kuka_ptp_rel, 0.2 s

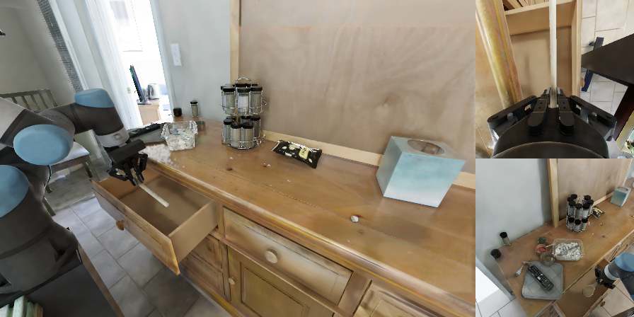R joints -191 -111 157 -143 -87 74, 276 94 -39, 14 3 -99, -99 -8 -14, 13. Camera 132 -546 337, 62 62 -48, 70 -72 -2

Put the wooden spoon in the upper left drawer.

PTP_REL {A1 1.49, A2 13.44, A3 2.96, A4 -17.39, A5 -0.03, A6 3.70}
GRIP(0.0)
